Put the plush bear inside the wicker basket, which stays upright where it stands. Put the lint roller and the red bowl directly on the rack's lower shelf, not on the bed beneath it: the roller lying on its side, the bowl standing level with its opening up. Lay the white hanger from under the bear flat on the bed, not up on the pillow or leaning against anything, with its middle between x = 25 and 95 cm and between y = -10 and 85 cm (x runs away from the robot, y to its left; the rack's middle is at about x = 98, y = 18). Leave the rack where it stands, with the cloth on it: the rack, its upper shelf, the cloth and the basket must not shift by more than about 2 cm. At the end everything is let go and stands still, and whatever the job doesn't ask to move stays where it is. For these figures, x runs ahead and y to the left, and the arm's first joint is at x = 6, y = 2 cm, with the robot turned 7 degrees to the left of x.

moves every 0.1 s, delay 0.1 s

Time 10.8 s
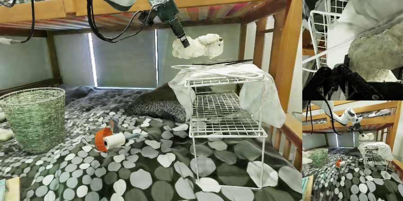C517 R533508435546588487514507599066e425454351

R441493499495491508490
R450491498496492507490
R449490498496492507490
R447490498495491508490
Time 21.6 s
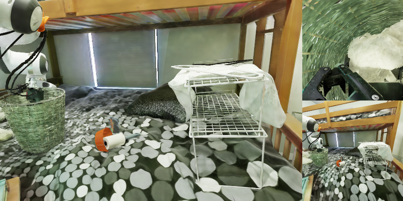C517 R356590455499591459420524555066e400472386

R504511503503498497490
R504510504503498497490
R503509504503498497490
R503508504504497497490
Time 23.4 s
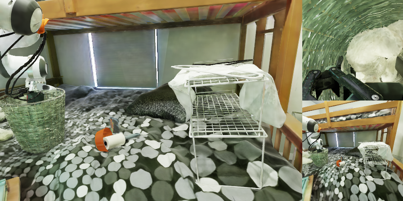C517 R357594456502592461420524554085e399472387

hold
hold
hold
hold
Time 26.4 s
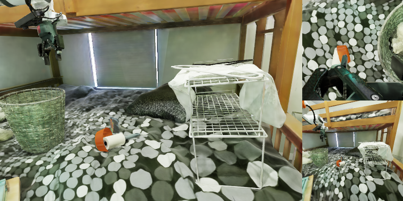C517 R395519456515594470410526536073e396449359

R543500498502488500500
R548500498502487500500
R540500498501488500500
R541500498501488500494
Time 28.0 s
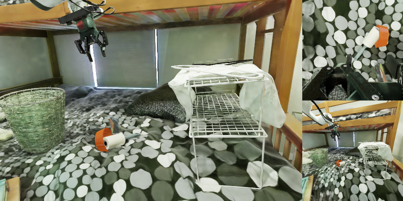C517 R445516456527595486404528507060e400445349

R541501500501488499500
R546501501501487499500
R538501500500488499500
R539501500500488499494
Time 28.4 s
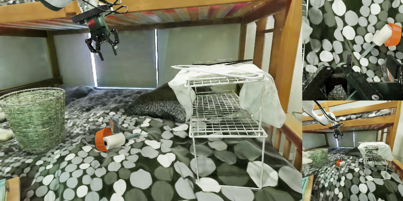C517 R455516456529595490404529501060e401445348

R541501501501488499494
R545502502501487499495
R538503502500489500500
R540503502500489500500
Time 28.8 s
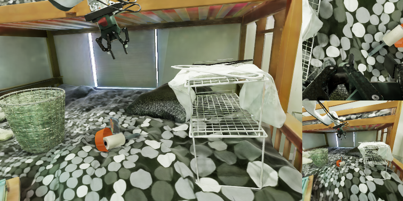C517 R469515455531595495405531492054e403445347

R542504505501488500500
R547504506501487500500
R540505507501489500500
R541505508501489500494
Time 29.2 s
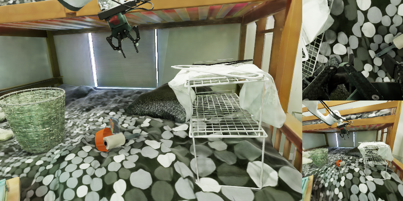C517 R481514454533594500407533485054e405445346

R543504510501488500493
R548504510501487501500
R542504510501489501500
R543505511501489501500
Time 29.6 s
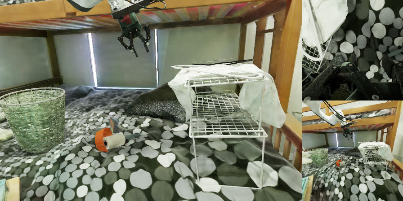C517 R491513453535594504409535479047e408446346

R545505512502488501500
R547505512502487502500
R541505511502489502500
R537506511502490503494
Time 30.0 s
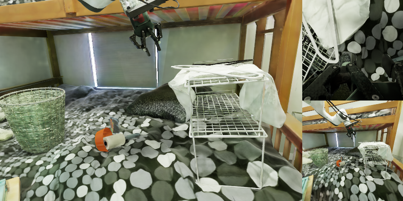C517 R505513453537593508412538470047e413448348

R532506512502491503494
R528506513502491503500
R525506512502492503500
R522507512502493503500
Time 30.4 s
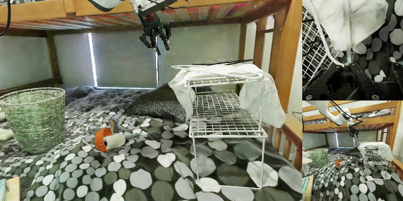C517 R513512453537592511414539466041e417450349

R519507511502494503500
R517507510502494503500
R515508510502494503500
R515508509501494504500
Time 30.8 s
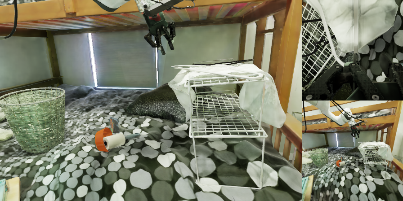C517 R518512454537592513416539463041e420451350

R515508509501495504500
R513508509501495504500
R509508509501496504500
R506508508501496504500
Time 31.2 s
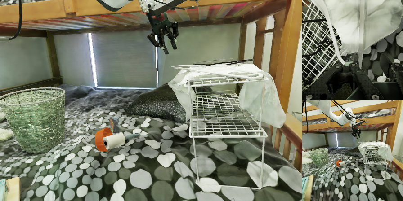C517 R521512454537592515417540461041e422452350

R505508507501497504500
R504508507501497503500
R504508507501497503500
R504508506500497503500
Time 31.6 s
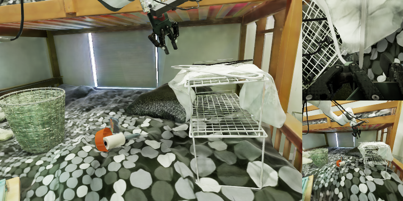C517 R522512455536592515417539461041e423453351

R503506505500498502500
R501503503
R499500502
R497498500
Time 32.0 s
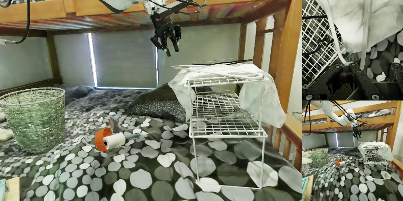C517 R523514456534593517417538459041e425454352

R497498498
R497499497
R498500497
R499500497
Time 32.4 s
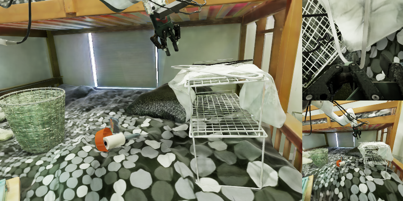C517 R523514457534593517417538459041e425455352

R499500497
R499500498
R499499498
R499499498
R499499498
R499500498
R499500498
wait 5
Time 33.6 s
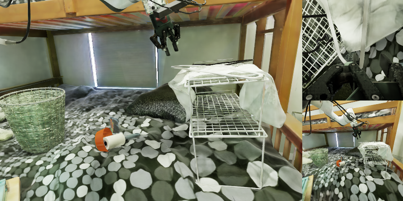C517 R522514456534593516417537459041e425454352

hold
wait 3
R504509505
R507518509501501500500
R510525512
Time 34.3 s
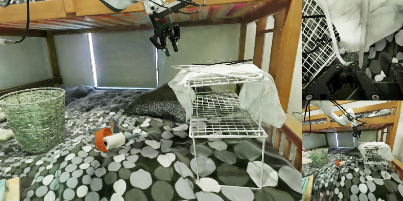C517 R522515456533593516417537458041e425454352

R513528516501502499500
R515528516
R515526515
R515521514
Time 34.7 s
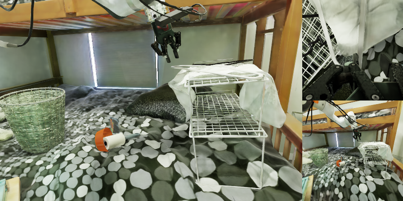C517 R523522457532594515416535459041e427456353

R514517513
R512511512501502498500
R511509512501502498500
R512508513501501498500
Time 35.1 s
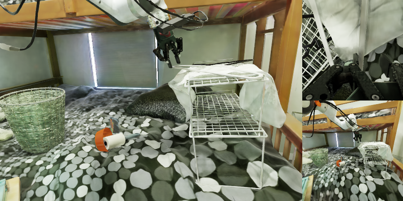C517 R525527458532594515416535459041e429458354

R512507513502501497500
R512508513502501497500
R512508512501501497500
R511508511
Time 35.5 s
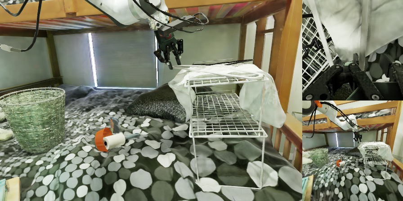C517 R526529458532594516416535459041e430459355

R510507511
R510506511
R510505511501501498500
R510504511501501498500
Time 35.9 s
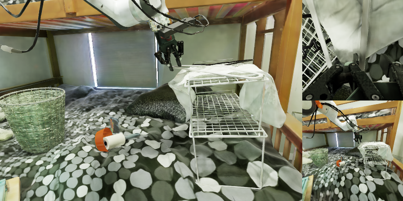C517 R526530458532594515416535459041e430459355

R510503511501501498500
R510503511501501497500
R510503511501501497500
R509502511501501497460
R507502510501501498460
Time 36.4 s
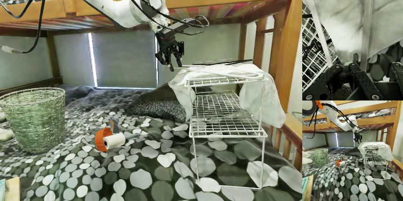C517 R527531459533593515416536459039e431460356

R505502507501501499463
R504501504501501500472
R502500501500501500482
R501499499500500500490
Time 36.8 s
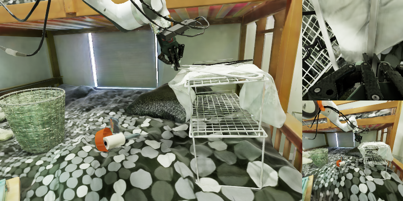C517 R528532461534593516416537460011e432462357

R499499498500500500490
R499499498500500500490
R498499498
R498499498
R498499498
R498499498
R498499498
R498499498
R498499498
R498499498
R498500498
R498500498
R499501498
hold
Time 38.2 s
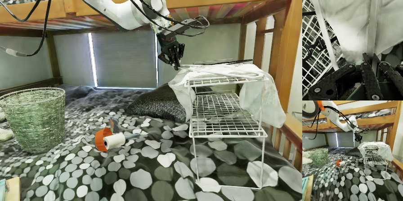C517 R528531461534593516416538460011e432462357

hold
hold
hold
R505494501
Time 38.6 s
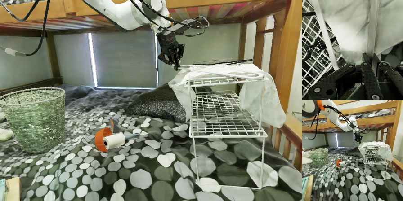C517 R528531461534593516416538460011e432461357

R510488503
R518488505
R525491506
R527491507
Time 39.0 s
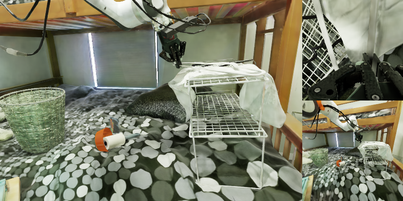C517 R530529461535592517416539462011e432461357

R528491509498498502490
R520479510498497502490
R512467510498497502490
R503456509499497502490
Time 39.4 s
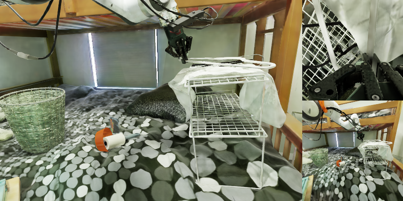C517 R537523460536592516416539463011e435465359

R498449509499497502490
R497465508499497503490
R498483508499497503490
R500500508499497504490
